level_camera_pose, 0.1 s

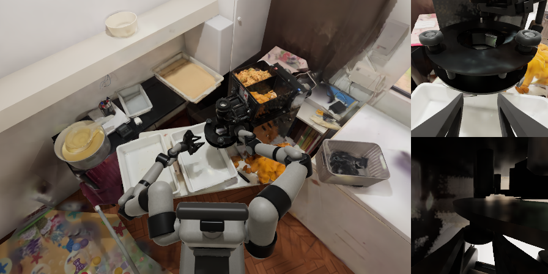R 144 998 752, -14 35 93, -98 5 -17, 30. L -49 1062 664, 85 23 47, 48 0 -88, 39. Camera 1324, -2 84 54, 100 2 0
R536749438486535593402505483030 L488765416585523547548500412039

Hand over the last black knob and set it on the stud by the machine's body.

R535750439485536592402505482024 L488765416585523547548500412040
